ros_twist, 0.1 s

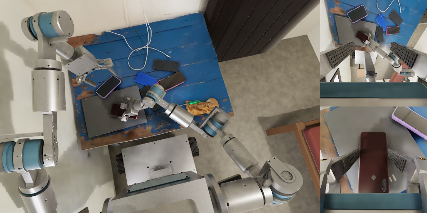R 487 150 45, 20 49 -85, 92 -38 -1, 75. L 528 131 437, -4 -23 -97, 19 -96 22, 91. Camera 178 -27 1209, 24 -5 -97, -22 -98 0

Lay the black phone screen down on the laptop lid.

right_twist: {linear: {x: 0.000, y: -0.012, z: -0.048}, angular: {x: 0.00, y: 0.00, z: 0.00}}
right_gripper: {position: 0.066}
left_twist: {linear: {x: 0.000, y: 0.000, z: 0.000}, angular: {x: 0.00, y: 0.00, z: 0.00}}
left_gripper: {position: 0.093}
